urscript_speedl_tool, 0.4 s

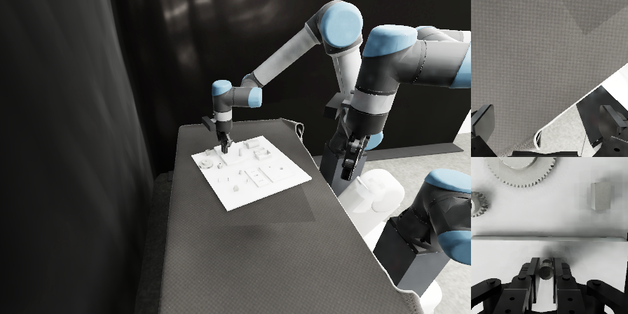R -54 648 988, 1 100 0, -45 1 89, 11. L 274 384 503, 0 100 0, 54 0 84, 85. Camera 696, 0 57 82, 100 1 0

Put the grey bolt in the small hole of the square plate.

speedl(in_tool([0.000, 0.000, -0.026, 0.00, 0.00, 0.00]), a=5) # right
rq_move(255) # right
speedl(in_tool([0.000, 0.000, 0.000, 0.00, 0.00, 0.00]), a=5) # left
rq_move(0) # left
